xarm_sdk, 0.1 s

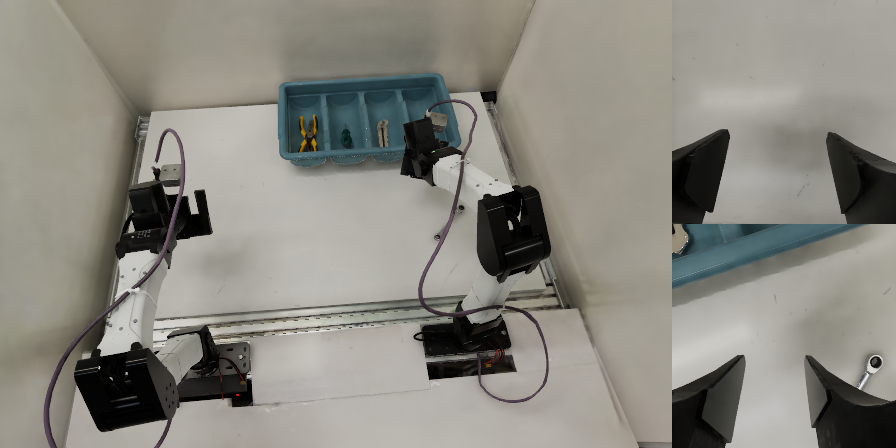R 428 -264 113, 65 -27 -72, -33 -94 5, 49. L 296 327 164, 73 2 -68, 2 -100 0, 84. Camera -179 10 979, 47 -3 -88, -9 -100 -1
right.set_servo_cartesian([427.7, -264.1, 113.0, 176.0, -44.2, -16.8])
right.set_gripper_position(493)
left.set_servo_cartesian([295.9, 326.8, 164.1, 179.9, -47.0, 1.5])
left.set_gripper_position(843)

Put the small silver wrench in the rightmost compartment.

right.set_servo_cartesian([358.5, -297.9, 105.2, 178.6, -48.8, -34.7])
right.set_gripper_position(505)
left.set_servo_cartesian([295.9, 326.8, 164.1, 179.9, -46.9, 1.4])
left.set_gripper_position(850)
